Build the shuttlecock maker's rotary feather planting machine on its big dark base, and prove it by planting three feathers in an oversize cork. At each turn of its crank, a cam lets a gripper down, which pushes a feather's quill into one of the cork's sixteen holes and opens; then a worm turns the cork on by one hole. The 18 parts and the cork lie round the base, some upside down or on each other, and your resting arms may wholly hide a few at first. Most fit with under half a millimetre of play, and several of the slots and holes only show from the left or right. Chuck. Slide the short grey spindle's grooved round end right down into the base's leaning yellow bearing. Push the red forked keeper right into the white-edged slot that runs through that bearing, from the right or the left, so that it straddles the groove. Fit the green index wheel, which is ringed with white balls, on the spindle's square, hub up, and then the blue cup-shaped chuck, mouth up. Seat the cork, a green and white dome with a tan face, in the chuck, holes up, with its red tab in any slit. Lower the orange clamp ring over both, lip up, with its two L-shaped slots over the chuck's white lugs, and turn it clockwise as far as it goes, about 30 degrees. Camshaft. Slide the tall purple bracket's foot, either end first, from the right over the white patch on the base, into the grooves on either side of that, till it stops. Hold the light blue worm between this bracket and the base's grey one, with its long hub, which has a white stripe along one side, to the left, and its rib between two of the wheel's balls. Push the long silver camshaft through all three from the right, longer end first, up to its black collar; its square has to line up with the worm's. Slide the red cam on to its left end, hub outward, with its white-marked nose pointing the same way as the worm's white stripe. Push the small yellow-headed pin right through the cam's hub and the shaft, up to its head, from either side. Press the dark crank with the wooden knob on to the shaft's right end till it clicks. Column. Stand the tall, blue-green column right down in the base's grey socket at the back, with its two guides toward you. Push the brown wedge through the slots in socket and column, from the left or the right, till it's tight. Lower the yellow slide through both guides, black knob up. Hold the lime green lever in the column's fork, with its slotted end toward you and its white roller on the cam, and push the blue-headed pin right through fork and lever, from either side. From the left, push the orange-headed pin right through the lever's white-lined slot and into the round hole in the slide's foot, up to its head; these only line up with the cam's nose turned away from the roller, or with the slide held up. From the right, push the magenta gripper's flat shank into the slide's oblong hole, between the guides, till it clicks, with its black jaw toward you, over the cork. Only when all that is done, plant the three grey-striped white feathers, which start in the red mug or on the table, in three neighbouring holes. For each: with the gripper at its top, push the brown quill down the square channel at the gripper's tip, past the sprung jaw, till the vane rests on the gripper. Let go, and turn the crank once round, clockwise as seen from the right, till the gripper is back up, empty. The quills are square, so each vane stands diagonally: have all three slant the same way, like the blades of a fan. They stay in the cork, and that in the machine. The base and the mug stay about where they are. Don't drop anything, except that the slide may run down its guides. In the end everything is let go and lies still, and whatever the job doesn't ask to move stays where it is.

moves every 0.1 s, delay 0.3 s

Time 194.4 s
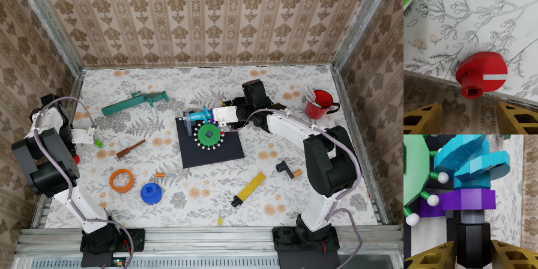C560 R513713395444568547486436576027 L374726365473596500529508405044

R492495502511494504500
R492497502506494504500
R493498502500494504500
R491499498496495504500
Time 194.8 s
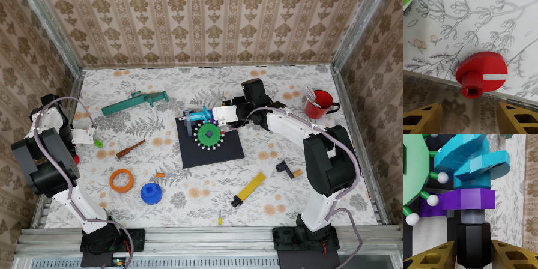C560 R513713395444568547486436576027 L374726365473596500529508405044

R488499496494495504500
R484499493493494504500
R484500493492495505500
R484500493493495505500
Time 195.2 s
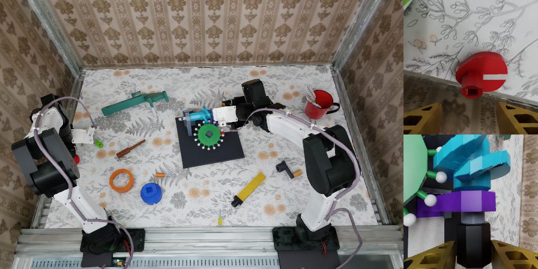C560 R512713396444568547485435575027 L374726365473596500529508405044

R481498492498495506500
R480496492503495506500
R480495493505495505500
R480495492507494506500
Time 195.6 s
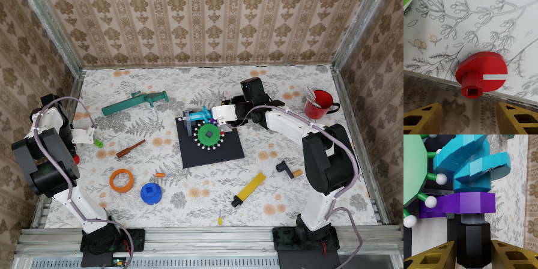C560 R512713396444570544485439577027 L374726365473596500529508405044

R481493492508493506500
R480492490510492507500
R480492490509492506500
R478491490504490506500
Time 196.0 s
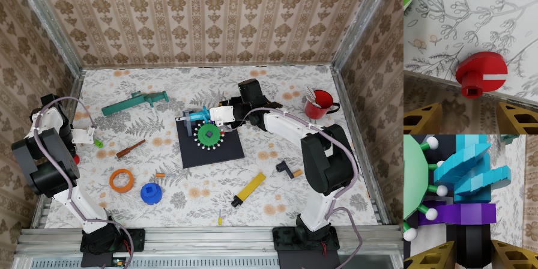C560 R510713395443568546485436576027 L374726365473596500529508405044

R475490488499489506500
R473489487497488506500
R470488486494486507500
R468488485492485508500
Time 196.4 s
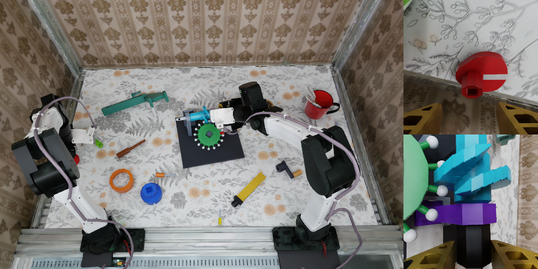C560 R510713395442565549486433573027 L374726365473596500529508405044

R466487484491485509500
R466487484497485511500
R467487483503485512500
R469488485505486512500
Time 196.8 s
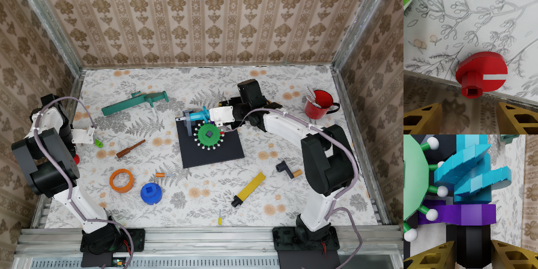C560 R510713395444569546485437576027 L374726365473596500529508405044

R472489486504487511500
R500500500500500500500
hold
hold
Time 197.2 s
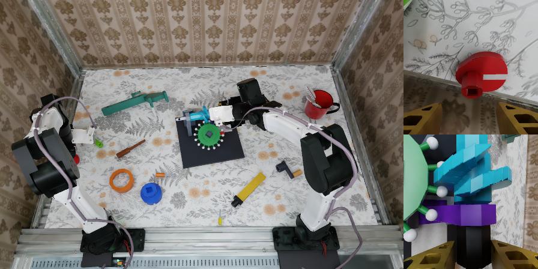C560 R510713395444569545485438577027 L374726365473596500529508405044

R498500499
R498499499 L499507499500500499500
R498499499 L497514499500500497500
R498499499 L498514499499500497500
R498499499 L498516500
R498499499 L500517501
R498500499 L500521502
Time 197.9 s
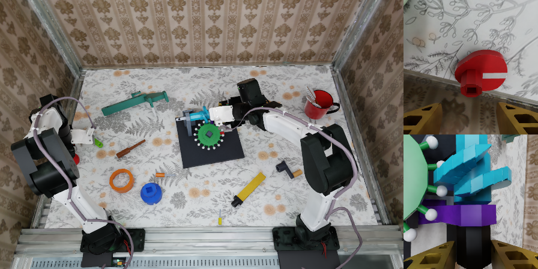C560 R510713395444569546485437577027 L373726365474596500530508405044

R498500499 L499525501
R498500499 L500525500
L501527499
L501528497498500498500
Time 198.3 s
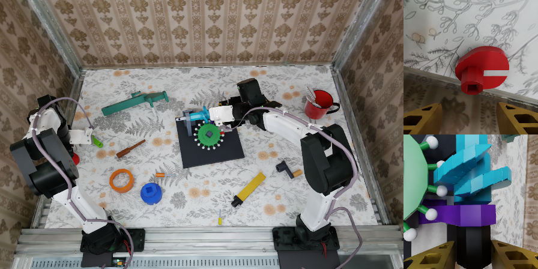C560 R510713395444570545485438577027 L372726365474596501530509405044

R498500499 L501529497498500498500
L502530496497500497500
L501530497497500497500
L502527497497500497500
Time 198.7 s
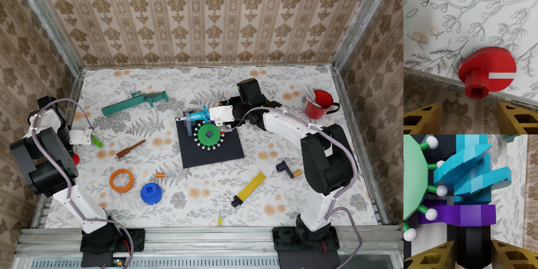C560 R510713395444570545485438577027 L371728366473596502530510405044

L503524497497500497500
L504521496497501497500
L504521496497501497500
L504521496497500497500
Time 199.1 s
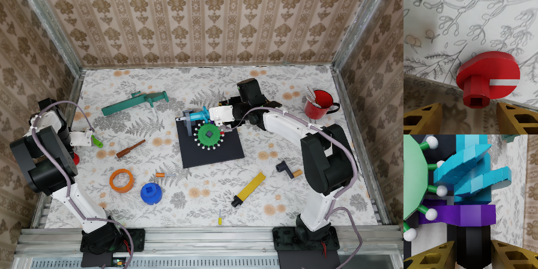C560 R510713395444570545485438577027 L371730366473596501530510405044

L504521496497500497500
L504518496498500497500
L503510498
L501503501
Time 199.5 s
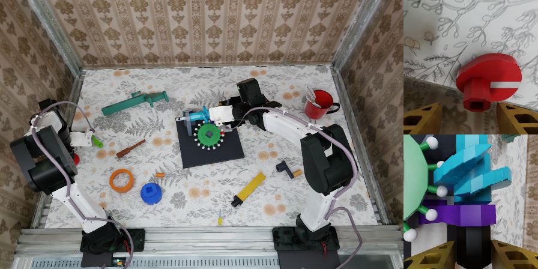C560 R510713395444570545485438577027 L371732365474597501530509405044

L499499502
hold
hold
hold
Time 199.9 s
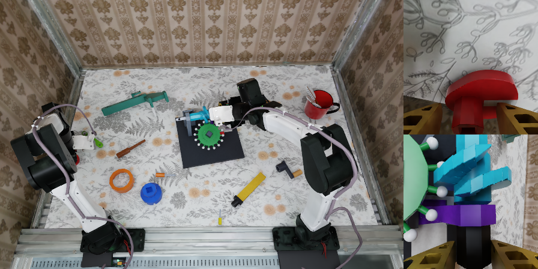C560 R510713395444570545485438577027 L372736365476597499530507405044

L500500499499500500460
L500500499499500500460
L500500499499500500478
L500500500499500500479
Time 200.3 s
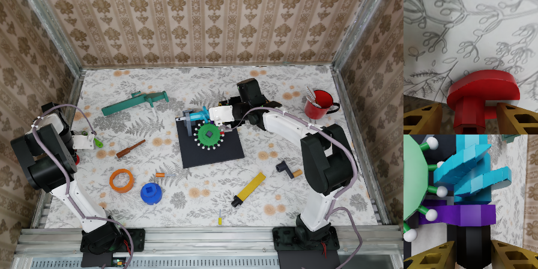C560 R510713395444570545485438577027 L372736365476597500530507405034

L500500499499500500479
L500499500499500501479
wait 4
L505490498499500498490
L508480495498500496490
L519466499504501492490
L528454506510501490490
L531455511515502489490
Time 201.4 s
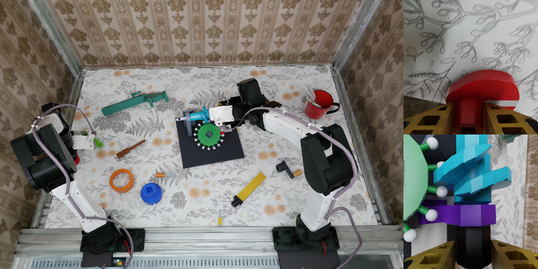C560 R510713395444570545485438577027 L372735364477597498530505405022

L529456516518502490490
L527464519519502491490
L527471520519502491490
L534471522521503489490
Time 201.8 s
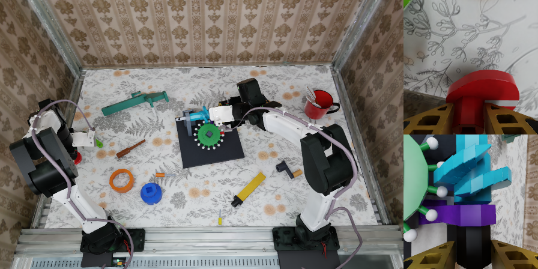C560 R510713395444570545485438577027 L377728364485599502529506405022

L541471524524504486490
L546471526526505484490
L548471529527505482490
L548471532527506482490
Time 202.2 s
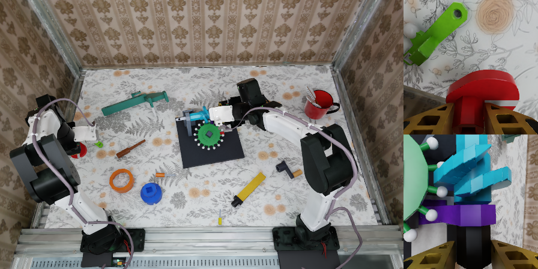C560 R510713395444570545485438577027 L384722368494599515529516406022

L548471533528507481490
L548470532528509481490
L548468531528509480490
L548467531528510480490
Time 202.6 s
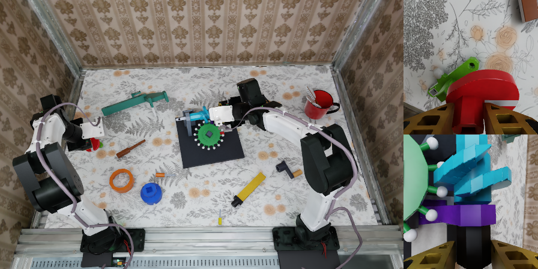C560 R510713395444570545485438577027 L397718373511594532528528408022

L549466530528511480490
L549465528527512480490
L548464526527513479490
L547463524527514479490
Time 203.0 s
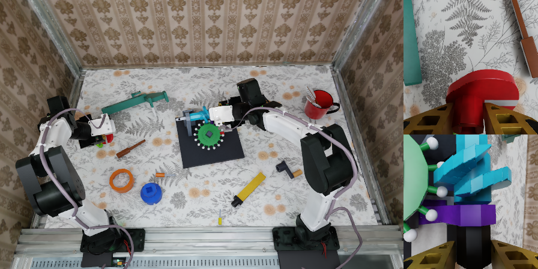C560 R510713395444570545485438577027 L409716379530584545528538412022

L547463521527515479490
L548464517526517479490
L548466514525518479490
L547470511523519479490
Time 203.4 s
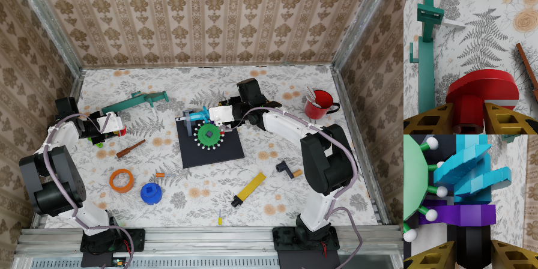C560 R510713395444570545485438577027 L420713384548569554527547416022

L546475507522520479490
L546480503520521480490
L546481499520522480490
L546483495520522481490
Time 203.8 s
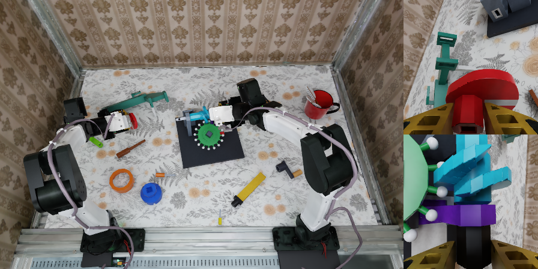C560 R510713395444570545485438577027 L432708388566549556525557421022

L546485492519523482490
L545490491516520485490
L541492491513517489490
L536493491511514491490
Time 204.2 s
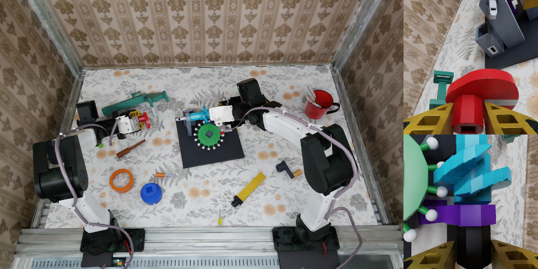C560 R510713395444570545485438577027 L444710388582531548522561424022

L523489493510510494490
L520489495508506495490
L518489496506504497490
L520491497504504498490
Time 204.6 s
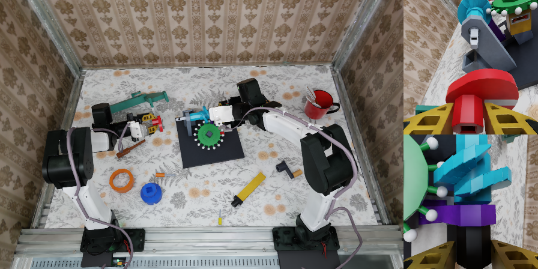C560 R510713395444570545485438577027 L455713387590520538518563425022

L515493497503503498490
L512494499504501499490
L510493501505500499490
L512493500505501499490
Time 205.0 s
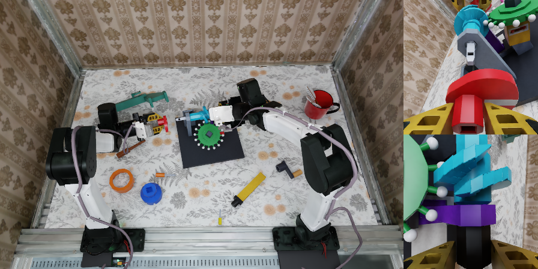C560 R510713395444570545485438577027 L460712386592518535516564425022

L512494499504501499490
L512494499504501499490
L510493499504501499490
L507493499505501499490
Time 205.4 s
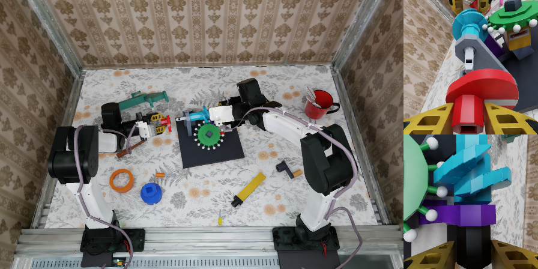C560 R510713395444570545485438577027 L463712386592517534516564425022

L505493500505500499490
L504493500505500500490
L504493499505500500490
L504493499505500499490
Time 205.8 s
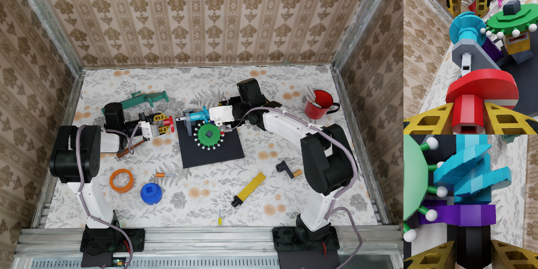C560 R510713395444570545485438577027 L465712386593517533515564424022

L503493499504500499490
L501494500504500499490
L500495500
L500496500
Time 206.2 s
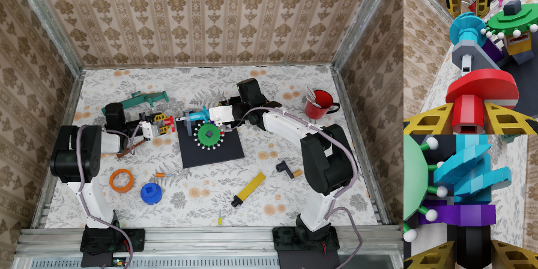C560 R510713395444570545485438577027 L466712386593517534515565425022

L500498499
hold
hold
hold
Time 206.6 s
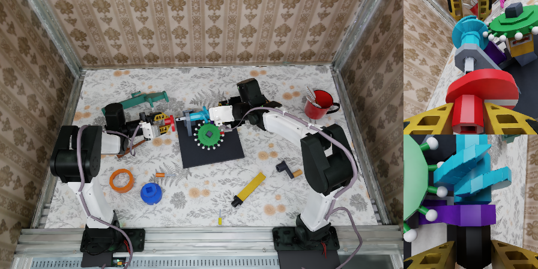C560 R510713395444570545485438577027 L466711386593515534516567427022

hold
L500498500498499501490
L500497501496498501490
L501498501496498501490
L502497501497499500490
L503496501
L503496501
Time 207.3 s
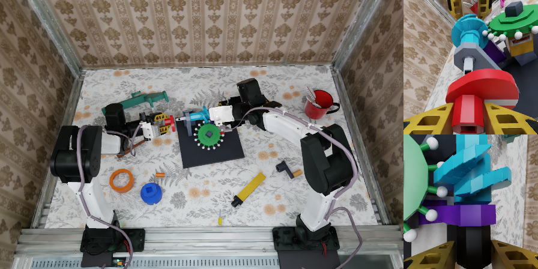C560 R510713395444570545485438577027 L466711386592516535516565426022

L503496501
L502496502
L502496502
L502496502
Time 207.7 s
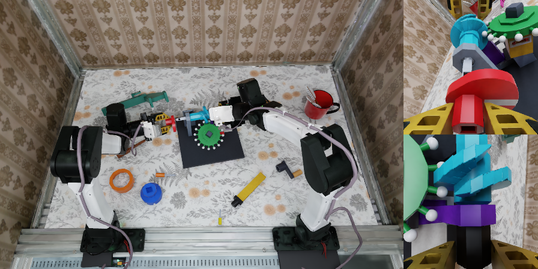C560 R510713395444570545485438577027 L467711386592517535517564425022

L502496502
L501496502
L500495502
L500495502
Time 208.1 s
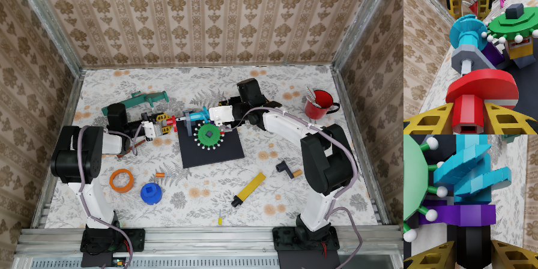C560 R510713395444570545485438577027 L467712386592517535517563424022

L500495502
L500496502
L500495501
L500495501
L500496501
L500497501
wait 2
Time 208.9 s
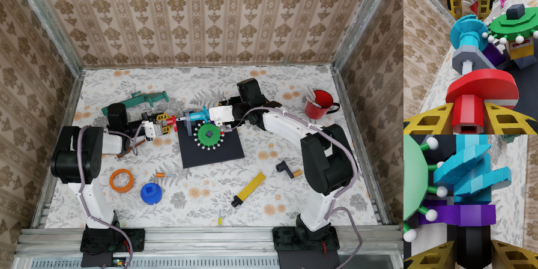C560 R510713395444570545485438577027 L467711386592517535517563425022

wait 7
L502499501499500500509
L503499501
L505499501
L506500501
L507501500499501500500
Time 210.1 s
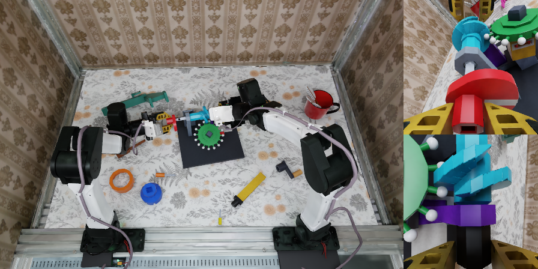C560 R510713395444570545485438577027 L468710387592517535517564425022

L509500500
L509499499
L510499500
L510499500
